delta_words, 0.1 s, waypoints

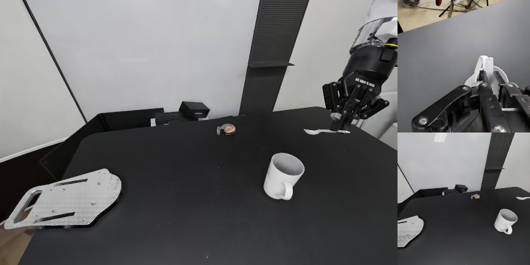R 320 218 297, -34 80 -49, -94 -25 25, 12. Camera 475, 0 62 79, 100 0 0

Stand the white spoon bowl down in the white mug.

R left 36 up 17 tipnear 11 cw 8 tipleft 1 close 11
